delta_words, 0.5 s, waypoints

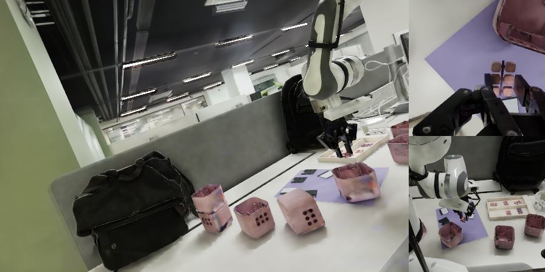R 426 287 715, 2 100 -1, -100 2 1, 28. Camera 399, -3 7 100, 93 36 0

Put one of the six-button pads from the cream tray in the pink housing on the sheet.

R left 39 up 30 near 73 cw 13 tipleft 1 close 28
